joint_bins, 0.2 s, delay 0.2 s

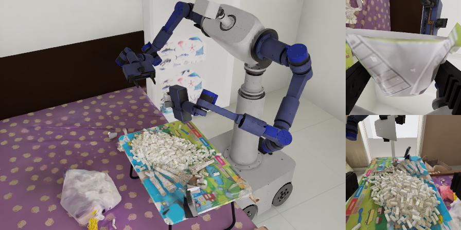R joints -24 63 74 -107 95 65 -52, 488 -106 544, 20 96 -20, 98 -20 0, 82. L joints -15 67 -42 -85 -114 66 -37, 481 101 558, -13 -94 -31, 0 -32 95, 49. Camera 1279 1296 1452, -46 -68 -56, -83 56 0

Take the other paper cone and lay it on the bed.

129 142 124 127 124 119 130 254 131 147 121 142 119 125 144 23
